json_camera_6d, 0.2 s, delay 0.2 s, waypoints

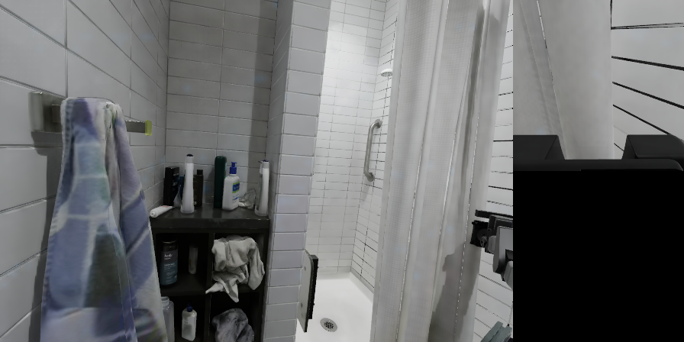R 941 296 883, 51 -1 86, 86 12 -50, 16. Camera 388, 8 -99 -10
{"arm": {"position": [0.941, 0.296, 0.883], "rotation": [0.096, -0.993, -0.074, 0.855, 0.120, -0.504], "gripper": 0.016}}

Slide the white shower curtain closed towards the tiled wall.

{"arm": {"position": [0.961, 0.304, 0.867], "rotation": [0.106, -0.991, -0.082, 0.817, 0.134, -0.561], "gripper": 0.000}}
